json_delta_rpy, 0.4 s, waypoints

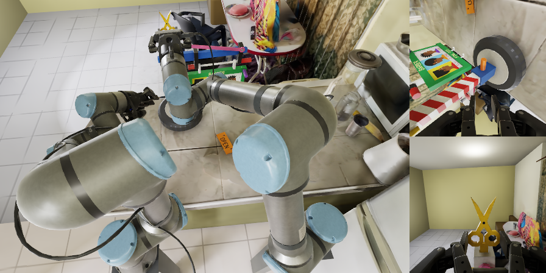R 623 123 467, 100 8 0, 8 -100 -1, 55. L 540 220 219, 57 -53 -63, -12 70 -70, 29. Camera -155 49 945, 56 -3 -83, -9 -100 -3

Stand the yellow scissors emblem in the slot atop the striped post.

{"right": {"position": {"x": -0.1, "y": -0.1, "z": -4.9}, "rotation": {"roll": -0.4, "pitch": -0.4, "yaw": 0.0}, "grip": 0.18}, "left": {"position": {"x": 0.2, "y": 0.6, "z": -0.2}, "rotation": {"roll": 0.0, "pitch": 0.1, "yaw": 0.1}, "grip": 0.33}}
